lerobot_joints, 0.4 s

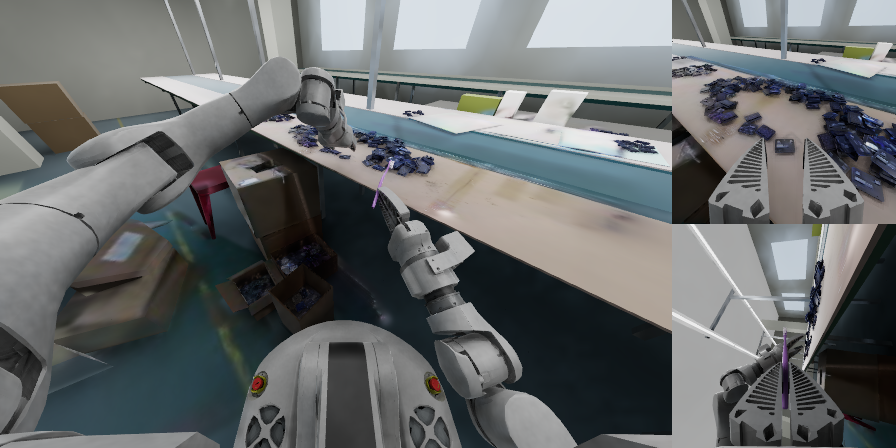R joints -94 -29 -20 -151 86 19 0, 437 -85 61, 94 27 22, 24 -3 -97, 10. L joints -29 29 65 -88 -111 42 58, 763 0 53, 79 -20 -58, -24 -97 1, 67. Base. Camera 43 23 315, 75 1 -66, 0 -100 -1
{"right_j1.pos": -93.5, "right_j2.pos": -29.0, "right_j3.pos": -20.0, "right_j4.pos": -150.8, "right_j5.pos": 85.9, "right_j6.pos": 19.1, "right_j7.pos": 0.0, "right_grip.pos": 8, "left_j1.pos": -29.0, "left_j2.pos": 29.0, "left_j3.pos": 64.8, "left_j4.pos": -88.1, "left_j5.pos": -110.9, "left_j6.pos": 42.2, "left_j7.pos": 58.1, "left_grip.pos": 56, "forward.pos": 0.0, "left.pos": 0.0, "turn_left.pos": 0.0}

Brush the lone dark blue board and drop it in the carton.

{"right_j1.pos": -93.5, "right_j2.pos": -29.0, "right_j3.pos": -20.0, "right_j4.pos": -150.8, "right_j5.pos": 85.9, "right_j6.pos": 19.1, "right_j7.pos": 0.0, "right_grip.pos": 0, "left_j1.pos": -30.8, "left_j2.pos": 28.1, "left_j3.pos": 69.1, "left_j4.pos": -85.8, "left_j5.pos": -110.6, "left_j6.pos": 39.3, "left_j7.pos": 56.3, "left_grip.pos": 57, "forward.pos": 0.0, "left.pos": -0.1, "turn_left.pos": 0.0}
